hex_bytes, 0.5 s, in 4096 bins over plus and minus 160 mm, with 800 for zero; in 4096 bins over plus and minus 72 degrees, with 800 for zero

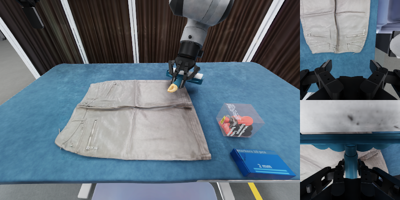R 116 285 422, -28 85 -45, 85 -1 -53, 27. L -250 51 260, -1 100 0, -3 0 -100, 85. Camera 361, -1 67 74, 100 1 0

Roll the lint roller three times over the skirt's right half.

8B09617076D981C60FFFF800800800800800800004
